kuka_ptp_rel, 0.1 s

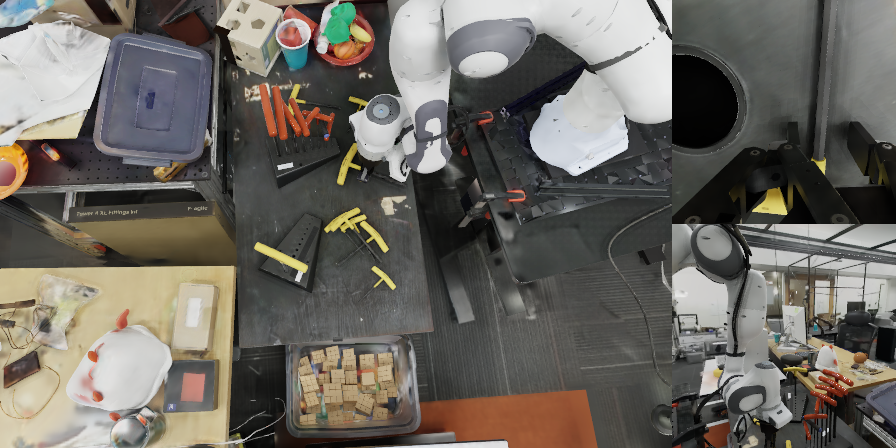R joints -15 55 -5 -132 -15 190 34, 414 -130 17, 3 -2 -100, 61 79 0, 40. Camera 646 347 1272, -8 -27 -96, -96 28 0

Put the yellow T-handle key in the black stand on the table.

PTP_REL {A1 0.48, A2 -3.06, A3 0.11, A4 -1.80, A5 -1.06, A6 0.16, A7 -1.51}
GRIP(39.8)
